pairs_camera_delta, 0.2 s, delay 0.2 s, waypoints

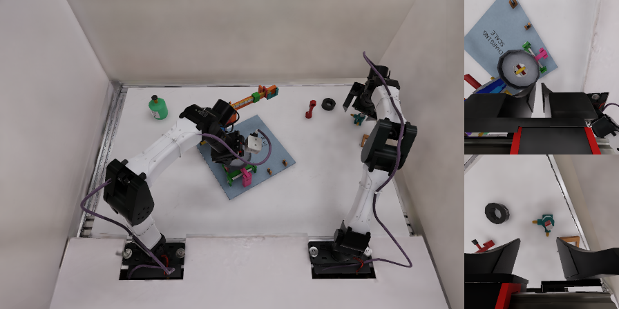R 504 -168 1096, 22 5 97, 87 45 -22, 82. L -10 19 891, 50 45 74, -5 87 -49, 15. Camera 950, -1 -50 -87

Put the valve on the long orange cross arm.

R: position x=+7 y=+1 z=+1 rotation rx=-0.5 ry=+1.5 rz=-0.7 grip=+1 | L: position x=+0 y=+0 z=+1 rotation rx=-0.5 ry=+0.1 rz=-0.3 grip=+1
